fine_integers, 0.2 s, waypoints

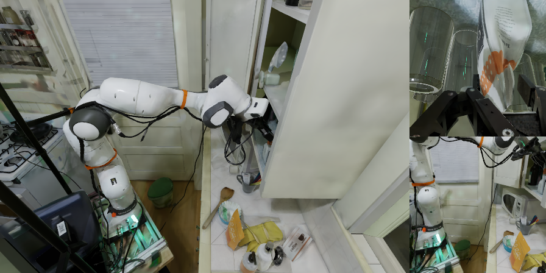R 588 -356 514, 58 -40 -71, 53 85 -4, 51. Camera -10 -688 1025, 46 62 -63, 80 -60 0
58835,-35555,51394,6382,22947,-3167,5054

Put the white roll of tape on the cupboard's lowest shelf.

55375,-32771,51911,6543,22909,-3083,5033
